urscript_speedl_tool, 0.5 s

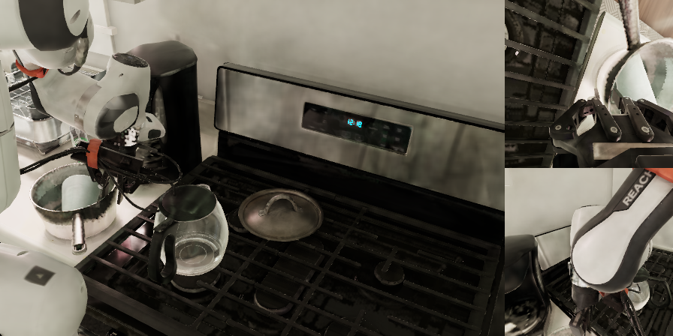R -318 696 931, -26 97 4, -95 -26 17, 32. Camera 778, 0 55 83, 100 0 0

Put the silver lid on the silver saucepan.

speedl(in_tool([0.000, -0.001, -0.073, 0.00, 0.00, 0.00]), a=5)
rq_move(160)
